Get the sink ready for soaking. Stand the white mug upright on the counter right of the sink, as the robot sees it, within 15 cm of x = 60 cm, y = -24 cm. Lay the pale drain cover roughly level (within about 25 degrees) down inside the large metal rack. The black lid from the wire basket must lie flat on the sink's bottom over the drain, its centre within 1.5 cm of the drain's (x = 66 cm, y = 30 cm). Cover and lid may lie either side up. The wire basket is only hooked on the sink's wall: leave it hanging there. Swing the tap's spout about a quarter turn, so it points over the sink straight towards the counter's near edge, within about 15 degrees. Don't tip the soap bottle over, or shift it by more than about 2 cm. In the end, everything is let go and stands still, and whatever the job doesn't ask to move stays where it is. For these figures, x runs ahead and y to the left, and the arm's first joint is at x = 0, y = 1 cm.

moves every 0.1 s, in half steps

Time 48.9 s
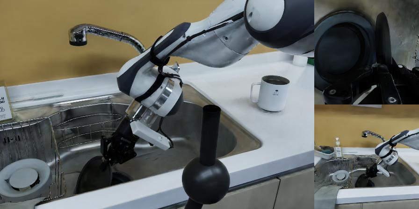C527 R458640421444574464434433466010e558522371

R493500540509506505491
R495500538507506504491
R497502532505504504491
R500502523
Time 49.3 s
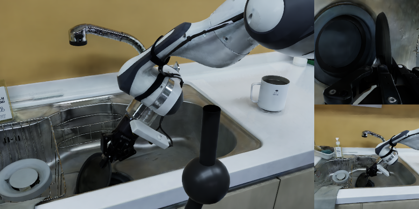C527 R457640425442574467434433466010e558522371

R499504512
R499502504
hold
hold
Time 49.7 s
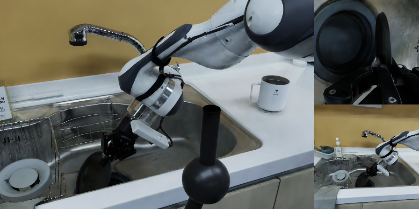C527 R457640426441574468434433466010e558524372

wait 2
R502500499
R502500499
R503500497
hold
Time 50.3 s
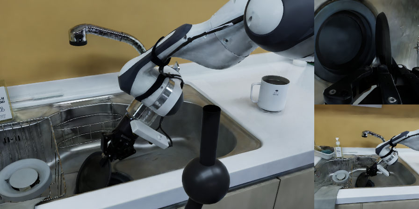C527 R457640426441574468435433465010e558524372

hold
R502504494
R501508488
R501508488
R501512484
R499514481
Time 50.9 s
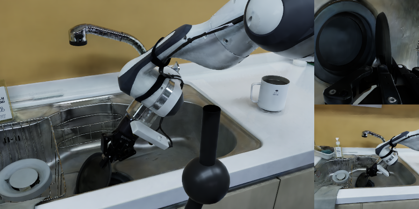C527 R457640425441574467435433465010e558524372

R501512484
R499510487
R500506492
R500504494
